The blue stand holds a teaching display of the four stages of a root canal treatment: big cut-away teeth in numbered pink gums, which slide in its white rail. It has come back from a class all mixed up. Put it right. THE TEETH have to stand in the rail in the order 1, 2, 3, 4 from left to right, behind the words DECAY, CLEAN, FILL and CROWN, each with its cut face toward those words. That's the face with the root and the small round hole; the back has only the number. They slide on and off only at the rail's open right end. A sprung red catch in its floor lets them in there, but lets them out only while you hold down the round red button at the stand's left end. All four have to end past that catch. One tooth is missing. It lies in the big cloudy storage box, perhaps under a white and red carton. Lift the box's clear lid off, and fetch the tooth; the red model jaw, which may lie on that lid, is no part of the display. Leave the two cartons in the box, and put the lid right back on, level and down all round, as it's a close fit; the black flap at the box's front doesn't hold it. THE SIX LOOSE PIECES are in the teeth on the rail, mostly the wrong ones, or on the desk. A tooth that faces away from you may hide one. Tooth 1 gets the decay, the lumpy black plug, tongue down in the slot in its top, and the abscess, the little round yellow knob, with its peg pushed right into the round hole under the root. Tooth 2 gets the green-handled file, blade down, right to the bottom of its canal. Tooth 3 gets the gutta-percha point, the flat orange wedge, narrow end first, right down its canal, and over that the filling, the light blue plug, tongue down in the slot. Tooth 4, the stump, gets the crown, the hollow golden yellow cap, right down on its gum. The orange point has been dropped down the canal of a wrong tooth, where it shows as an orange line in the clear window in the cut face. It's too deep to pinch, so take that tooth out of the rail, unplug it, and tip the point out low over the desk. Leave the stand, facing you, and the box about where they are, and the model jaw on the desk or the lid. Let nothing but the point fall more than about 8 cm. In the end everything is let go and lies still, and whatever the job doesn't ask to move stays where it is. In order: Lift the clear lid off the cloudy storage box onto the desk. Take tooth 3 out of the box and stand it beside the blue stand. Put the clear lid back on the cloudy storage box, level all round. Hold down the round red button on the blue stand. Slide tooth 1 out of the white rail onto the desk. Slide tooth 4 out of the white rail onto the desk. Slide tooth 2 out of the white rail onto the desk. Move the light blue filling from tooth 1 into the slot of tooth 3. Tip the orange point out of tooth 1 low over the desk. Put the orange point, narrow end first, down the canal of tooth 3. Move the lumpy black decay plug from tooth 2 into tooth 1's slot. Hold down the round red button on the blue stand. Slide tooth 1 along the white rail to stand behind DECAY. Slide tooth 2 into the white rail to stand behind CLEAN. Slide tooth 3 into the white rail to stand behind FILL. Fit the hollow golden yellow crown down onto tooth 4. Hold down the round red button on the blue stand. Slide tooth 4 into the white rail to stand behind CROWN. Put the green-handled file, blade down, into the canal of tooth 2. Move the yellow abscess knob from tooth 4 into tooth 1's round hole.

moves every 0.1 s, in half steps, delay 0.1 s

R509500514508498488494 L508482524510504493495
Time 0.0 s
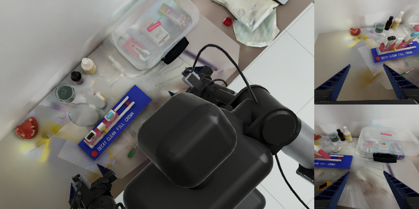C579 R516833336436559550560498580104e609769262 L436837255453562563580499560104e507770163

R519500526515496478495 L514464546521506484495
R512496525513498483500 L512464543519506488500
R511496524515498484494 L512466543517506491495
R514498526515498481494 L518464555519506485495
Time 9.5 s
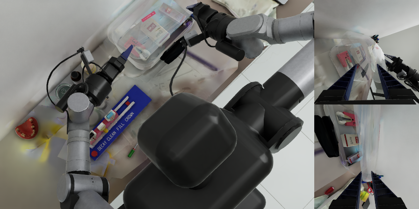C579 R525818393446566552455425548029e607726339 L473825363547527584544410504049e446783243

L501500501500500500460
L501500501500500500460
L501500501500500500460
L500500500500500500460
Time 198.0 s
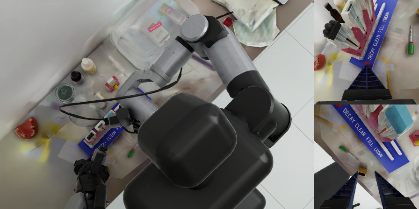C579 R487846298497600493491507599054e529756345 L441857274496574568591531471000e430763177

R525502496504516496500
R525502496504520496500
R527502495505520494500
R520502499504512496500
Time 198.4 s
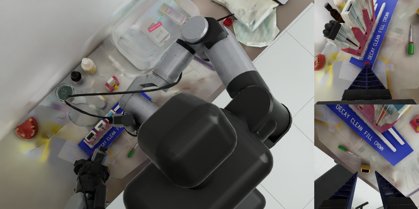C579 R491846297499600496504504600054e530758345 L441857274496574568591531471000e430763177

R515502498503510497500e511516497
R517502502504514498500e511516497
R518502498503514497500
R517502499503512497500
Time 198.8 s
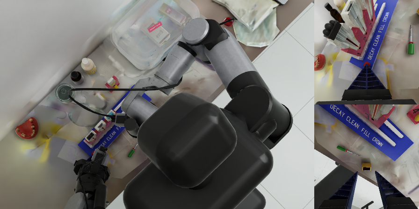C579 R493846295499600498513502599054e530760344 L441857274496574568591531471000e430763177

R517502499504512498500
R513502501503508497500
R511502502
R510504504
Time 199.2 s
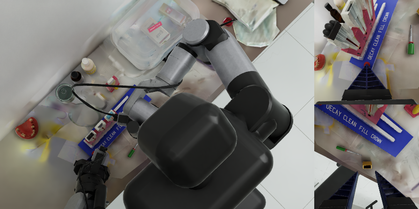C579 R494845295499600499518501598054e531761344 L441857274496574568591531471000e430763177

R509504505
R509504505
R509504505
R507504504
R504502504
hold
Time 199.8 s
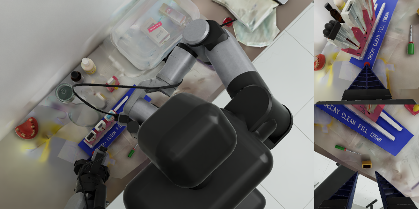C579 R495846295500600499518501598054e531761344 L441857274496574568591531471000e430763177

hold
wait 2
R503520500
R503534500
R506534497
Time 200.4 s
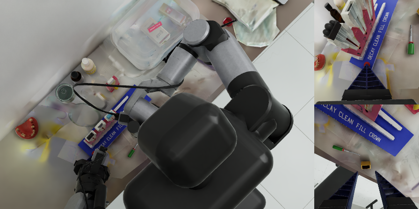C579 R495849296500600500518500598054e531762344 L441857274496574568591531471000e430763177

R500520497
R500516497
R497518497
R500518497
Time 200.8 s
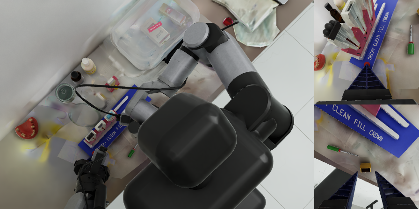C579 R496853296500600500518500598054e532764343 L441857274496574568591531471000e430763177

R498514496
R498512496
R498512496
R497510497
